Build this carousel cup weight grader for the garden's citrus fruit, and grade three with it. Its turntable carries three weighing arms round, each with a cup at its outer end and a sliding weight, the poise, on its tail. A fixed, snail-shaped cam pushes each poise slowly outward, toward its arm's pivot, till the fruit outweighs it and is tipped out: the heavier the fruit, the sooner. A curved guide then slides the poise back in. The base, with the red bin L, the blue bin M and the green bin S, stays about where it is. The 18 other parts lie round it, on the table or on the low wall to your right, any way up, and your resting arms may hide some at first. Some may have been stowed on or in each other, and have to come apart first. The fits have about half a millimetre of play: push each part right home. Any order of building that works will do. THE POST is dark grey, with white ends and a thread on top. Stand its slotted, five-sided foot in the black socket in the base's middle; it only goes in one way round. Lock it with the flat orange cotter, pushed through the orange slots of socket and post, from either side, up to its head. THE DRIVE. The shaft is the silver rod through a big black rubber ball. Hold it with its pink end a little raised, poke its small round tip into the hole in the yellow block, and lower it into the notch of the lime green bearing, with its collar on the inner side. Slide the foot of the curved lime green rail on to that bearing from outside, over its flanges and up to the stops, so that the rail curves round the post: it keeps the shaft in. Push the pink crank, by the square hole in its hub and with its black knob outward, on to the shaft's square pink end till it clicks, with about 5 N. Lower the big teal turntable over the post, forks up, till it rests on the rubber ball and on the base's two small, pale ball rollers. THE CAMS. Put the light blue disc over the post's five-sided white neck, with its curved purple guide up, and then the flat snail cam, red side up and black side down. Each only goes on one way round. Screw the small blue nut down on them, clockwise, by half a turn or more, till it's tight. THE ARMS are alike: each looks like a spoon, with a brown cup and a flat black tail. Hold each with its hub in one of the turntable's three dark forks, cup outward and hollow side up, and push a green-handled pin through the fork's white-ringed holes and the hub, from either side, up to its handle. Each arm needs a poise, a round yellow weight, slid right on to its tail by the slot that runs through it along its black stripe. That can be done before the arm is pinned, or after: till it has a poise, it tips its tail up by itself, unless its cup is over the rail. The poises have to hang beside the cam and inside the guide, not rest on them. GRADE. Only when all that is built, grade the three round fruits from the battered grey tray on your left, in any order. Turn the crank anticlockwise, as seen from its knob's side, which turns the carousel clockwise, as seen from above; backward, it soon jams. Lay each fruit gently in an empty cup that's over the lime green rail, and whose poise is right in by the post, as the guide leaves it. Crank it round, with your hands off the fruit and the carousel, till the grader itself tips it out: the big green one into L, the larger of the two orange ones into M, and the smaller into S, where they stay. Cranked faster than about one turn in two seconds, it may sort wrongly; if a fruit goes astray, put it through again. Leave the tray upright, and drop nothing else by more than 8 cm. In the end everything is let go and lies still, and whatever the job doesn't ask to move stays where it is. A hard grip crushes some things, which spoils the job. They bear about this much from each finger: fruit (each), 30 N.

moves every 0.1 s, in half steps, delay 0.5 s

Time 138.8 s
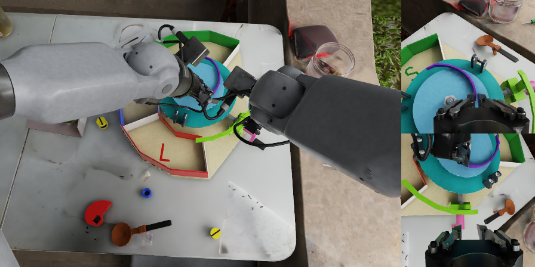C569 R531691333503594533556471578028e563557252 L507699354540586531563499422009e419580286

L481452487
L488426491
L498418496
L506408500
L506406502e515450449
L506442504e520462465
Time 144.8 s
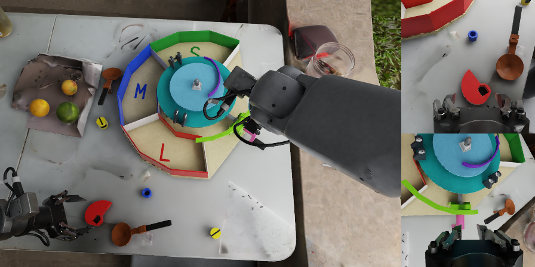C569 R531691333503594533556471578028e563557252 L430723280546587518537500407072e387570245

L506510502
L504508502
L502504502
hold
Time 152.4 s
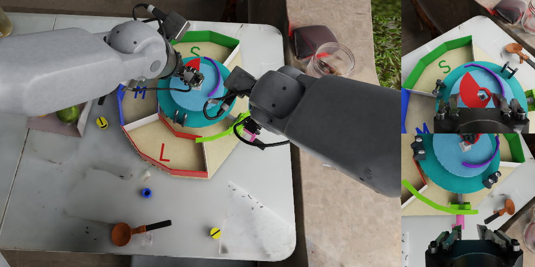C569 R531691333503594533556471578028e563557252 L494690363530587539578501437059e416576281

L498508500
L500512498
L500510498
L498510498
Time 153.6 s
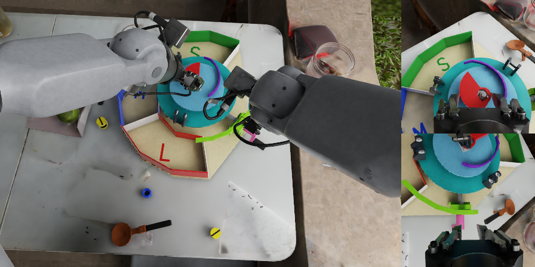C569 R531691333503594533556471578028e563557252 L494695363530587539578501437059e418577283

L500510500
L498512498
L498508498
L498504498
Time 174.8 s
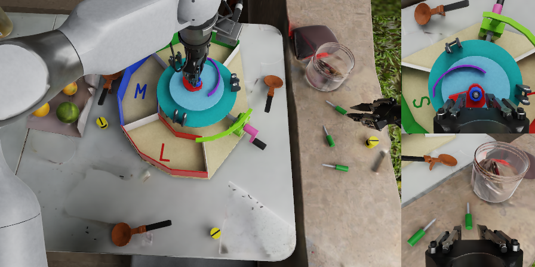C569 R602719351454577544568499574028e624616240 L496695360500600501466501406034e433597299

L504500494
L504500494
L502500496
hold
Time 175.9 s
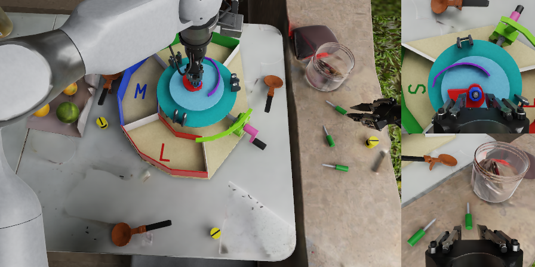C569 R602719351454577544568499574028e624616240 L497695360500600500490500401028e434596299

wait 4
L500500500500528500490
L500504500500558500490
L498504500500568500490
L498502500500568502490
L498502500500566502490
L500502500500566500490
L500502500500568500490
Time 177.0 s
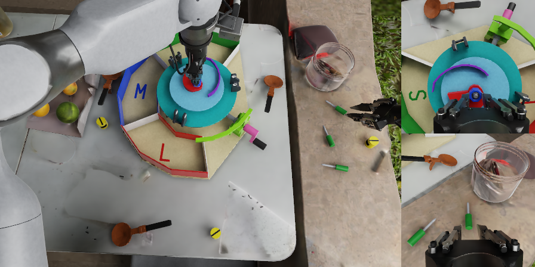C569 R602719351454577544568499574028e624616240 L497695360501600500475500403023e434596299

L500502500500568500490
L500502500500566500490
L500502500500566500490
L502502500500568500490
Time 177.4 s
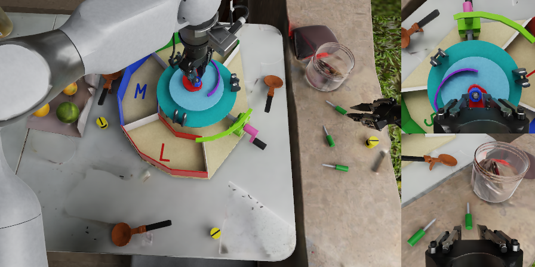C569 R602719351454577544568499574028e624616240 L497695360500600500430500428023e434596299

L502500500500568500490
L500500500500536498490
L500500498500506498490e490510503
L500500500
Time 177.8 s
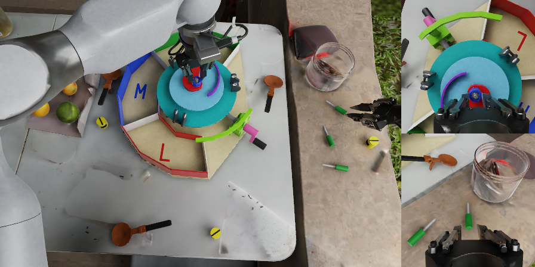C569 R602719351454577544568499574028e624616240 L496695360500600500404500473023e433598299

L502502500
L500500500
hold
hold
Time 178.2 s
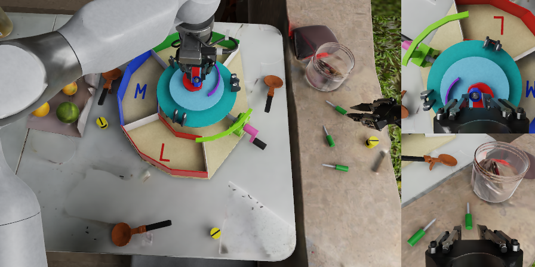C569 R602719351454577544568499574028e624616240 L496695360500600500400500508023e432599300

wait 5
L500500500500500500514
L502498500498500500512
L502498500498454500510
L504498500500410500500
L498498498500400502500
L498498498500398502500
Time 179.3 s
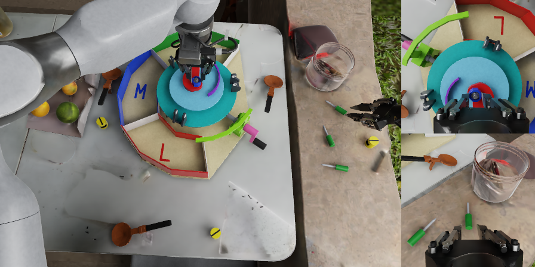C569 R602719351454577544568499574028e624616240 L496695360500600500400500508023e431600300

L500498498500398500500
L502498498500400500500
L500498500498400500500
L502498500498398500500
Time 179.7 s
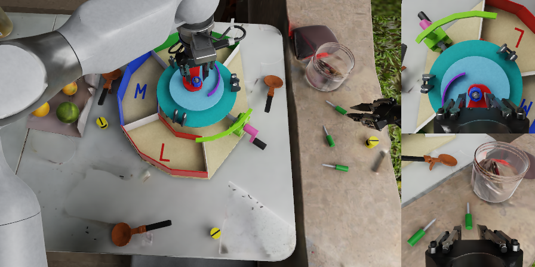C569 R602719351454577544568499574028e624616240 L497695360501600500407501464034e432599300

L502500502500444500500
L504500498500490500500
L506498498
L506498498
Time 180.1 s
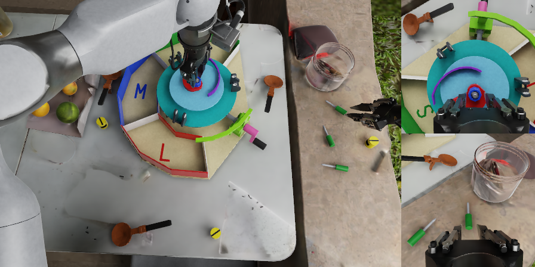C569 R602719351454577544568499574028e624616240 L496695360500600500459500409034e433597299

L506498498
L506498498
L504498498
hold
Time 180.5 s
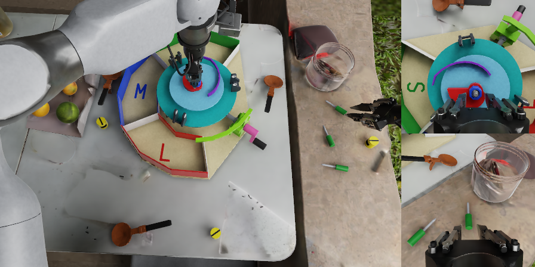C569 R602719351454577544568499574028e624616240 L496695360500600500493500400034e433597299

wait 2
L500500500500500500467
L500500500500500500467
L500500500500500500478
L500500500500500500478
L500500500500500500478
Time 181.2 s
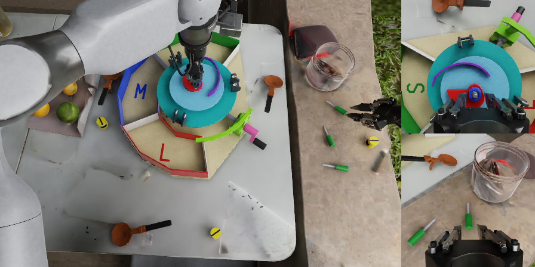C569 R602719351454577544568499574028e624616240 L496695360500600500492500400034e433597299

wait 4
L500500500500530500490
L500504500500560500490
L498506500500566500490
L498506500500566500490
L498506500500568500490
L500500500500500500490
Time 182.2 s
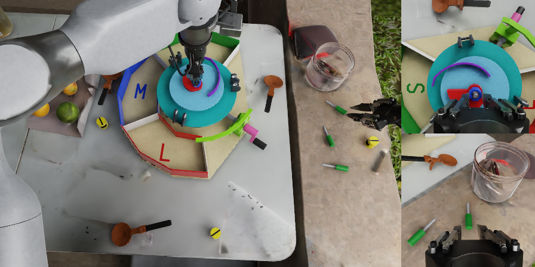C569 R602719351454577544568499574028e624616240 L496695360500600500492500400023e433597299

L500500500500500500490
L500500500500520500490
L500500500500508500490
hold
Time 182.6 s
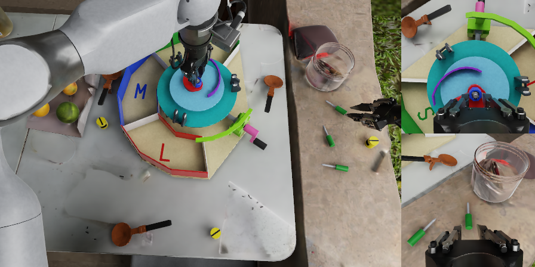C569 R602719351454577544568499574028e624616240 L497695360500600500448500415024e433597299

hold
L500500500500500500514
L500500500500500500508
L500500500500500500506
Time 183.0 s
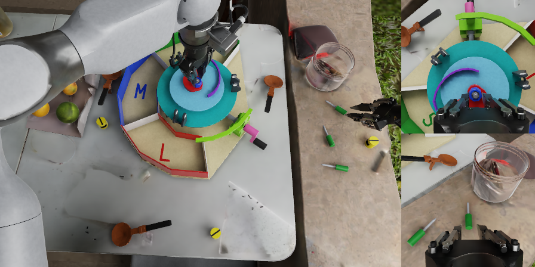C569 R602719351454577544568499574028e624616240 L497695360500600499437500422024e433597299

hold
hold
hold
L498476500
L498450502
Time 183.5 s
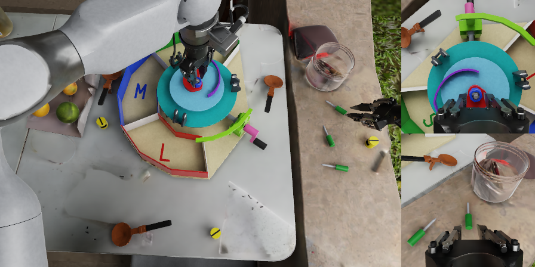C569 R602719351454577544568499574028e624616240 L497695359501600499437500423031e433597299

L502422504
L504412504
L504410504
L504412504
L506446502
L506480502e510484491
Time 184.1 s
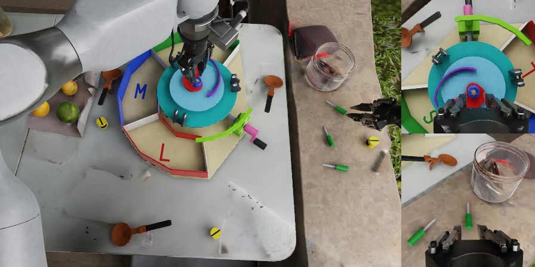C569 R602719351454577544568499574028e624616240 L496691359500600499437499423031e433595298

Le508492494
hold
hold
hold
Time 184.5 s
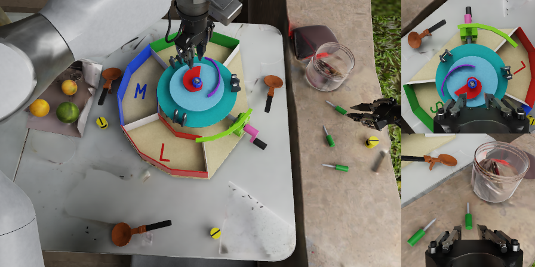C569 R602719351454577544568499574028e624616240 L496674359500600499437499423031e434589295

hold
hold
R498504502
R496508504498500502500
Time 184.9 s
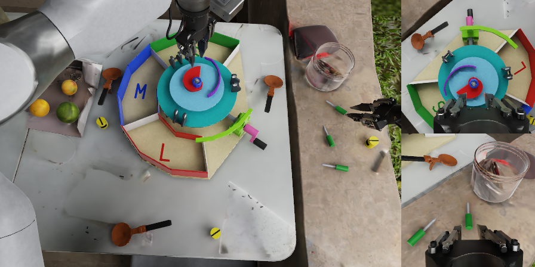C569 R602719351454577544568499574028e624616241 L497671360501600499437500423031e435587294

R494508506
R496506508
R496504504
R496504504
R494506506
R494508506
R496506506
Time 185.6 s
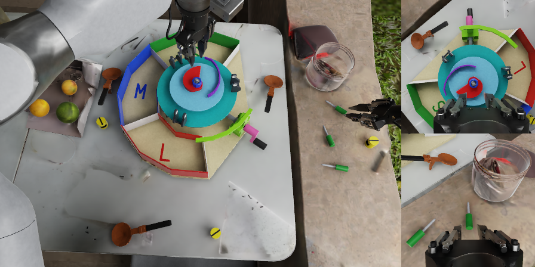C569 R601721351454577543568500573028e624616242 L497671360500600499437500423031e435587294

R496506506
R494506508
R494506506
R494506506
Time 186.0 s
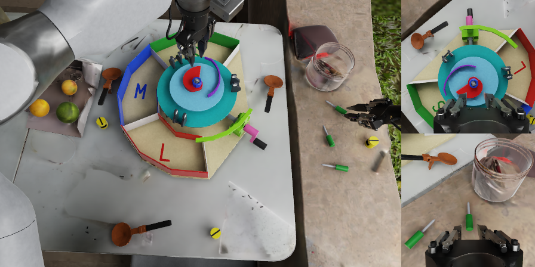C569 R600722352453577543568500573028e623616244 L497671360500600499437500423031e435587294

R496504506
R496502504
hold
hold
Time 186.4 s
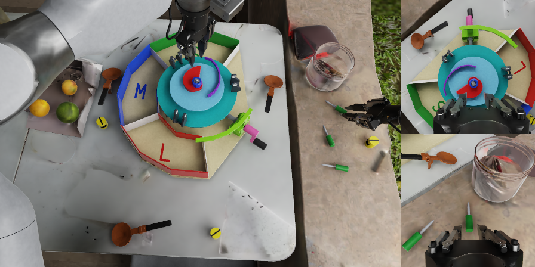C569 R600723353454578543568500573028e623617245 L497671360500600499437500423031e435587294

hold
hold
R498500502500500500473
R498500502500500500473
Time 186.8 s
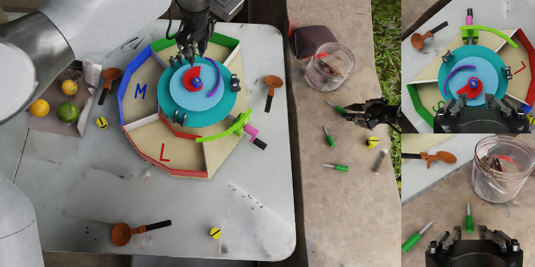C569 R599724353454578543568500573028e623617246 L497671360500600499437500423031e435587294

R500500500500500500484
R500500500500500500488
R500500500500500500488
R500500500500500500488
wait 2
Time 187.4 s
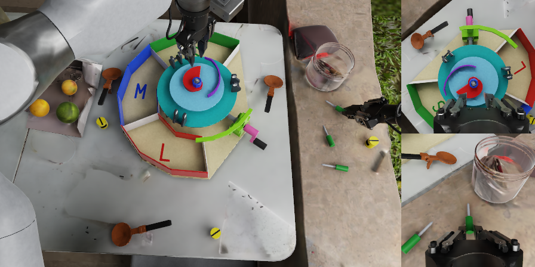C569 R599724354454578543568500573013e623617246 L497671360500600499437500423031e435587294

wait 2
R500466500
R500434500
R500414504
R498418500
R498420500
R498420500
R500452500
R500486500
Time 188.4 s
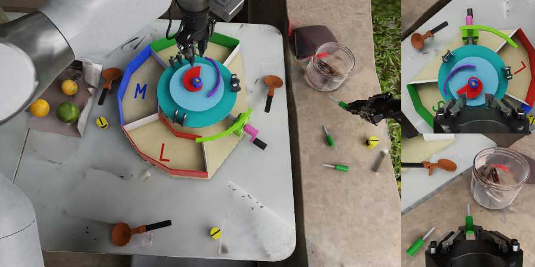C569 R599716354454578543568500573013e623615243 L497671360500600499437500423031e435587294

R500504494
R500504496
hold
hold
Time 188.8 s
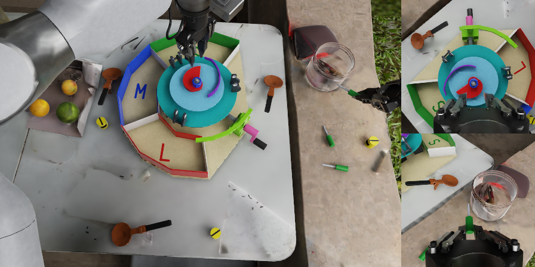C569 R599700354454577543568500573013e624612237 L497671360500600499437500423031e435587294

L496500504504504502500e498498498
L485502513514516507500e490490492
L473504523523530513500e481478485
L469502524531544518500e473470477
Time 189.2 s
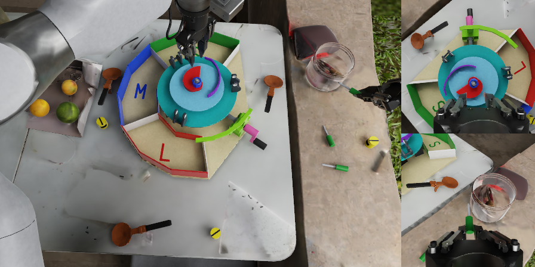C569 R599699354454577543568500573013e624611237 L497671360500600499437500423031e435587294

L475498519533558520500e465464470
L486496501531568522500e462462464
L497500482527572521500e460462460
L506506458521572519500e460464460
L507512440513568519500e462468460
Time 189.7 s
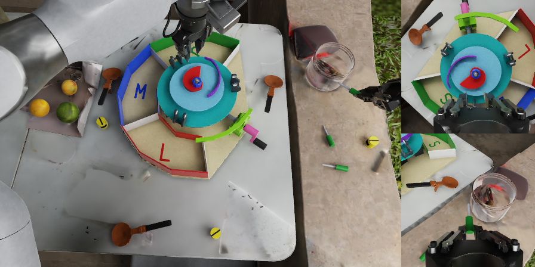C569 R599699354454577543568500573013e624611237 L493672364495599513425505434031e432584291

L507516432507560518500e468474464
L505518438503546514500e475482473
L500512458502526508500e483488483
L495504484500508502500e490496492
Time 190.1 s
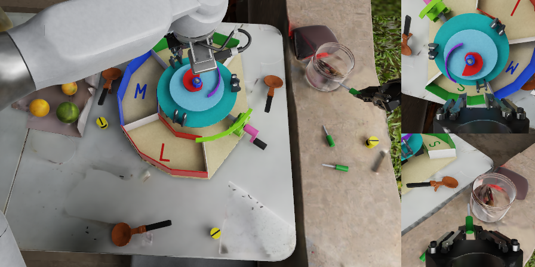C569 R599699354454577543568500573013e624611237 L492671365494592539402502480031e426577285

L496500498
hold
hold
hold
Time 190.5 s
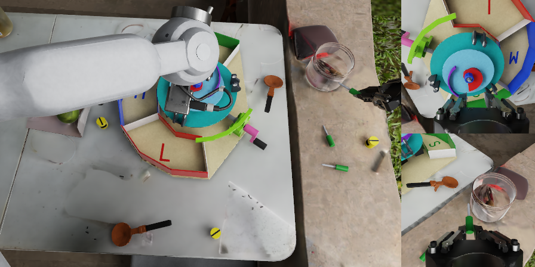C569 R599699354454577543568500573013e624611237 L494674353501589545402492519031e420572279

L500502498500504502500e498500498
L501514486500514504500e496498498
L502534464500526508500e492498494
L497554440497536512500e488498493
L494568414493546514500e486496491
L488580389489552517500e485496489
